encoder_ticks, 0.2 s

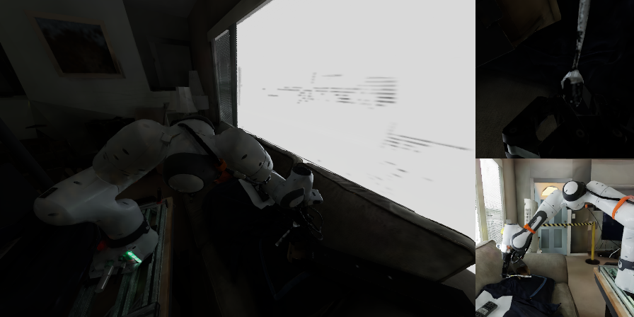R joints -29 55 22 -89 -28 151 -14, 732 -124 166, 21 1 -98, -32 95 -7, 38. Camera 270 -455 794, 31 82 -48, 93 -36 0
1713,2678,2296,1034,1725,3763,1892,38

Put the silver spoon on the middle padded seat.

1715,2684,2295,1045,1725,3760,1891,0
